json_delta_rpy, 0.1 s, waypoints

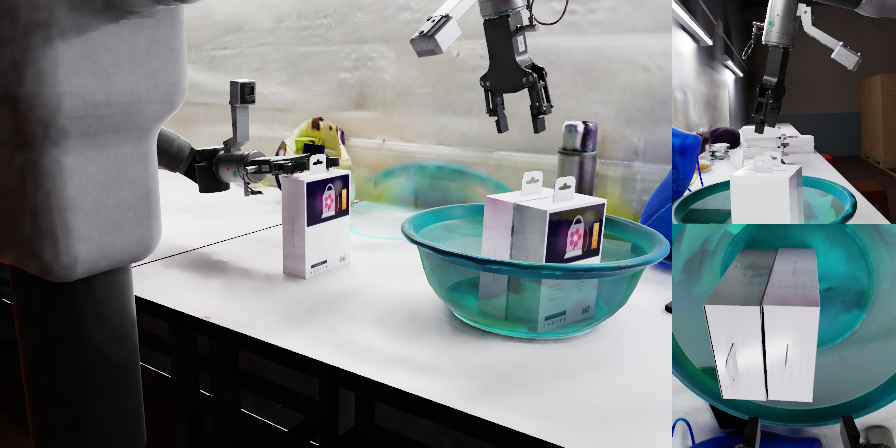R 436 -344 263, 22 -16 -96, 36 93 -7, 54. L 413 -20 179, -2 -99 12, -100 2 0, 69. Camera -368 -654 333, 77 59 -25, 61 -80 0

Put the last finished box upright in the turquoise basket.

{"right": {"position": {"x": -0.6, "y": -0.5, "z": 0.9}, "rotation": {"roll": 0.1, "pitch": 0.2, "yaw": 0.1}}, "left": {"position": {"x": -0.4, "y": 50.0, "z": 70.0}, "rotation": {"roll": 0.4, "pitch": 0.3, "yaw": 0.2}, "grip": 1.00}}
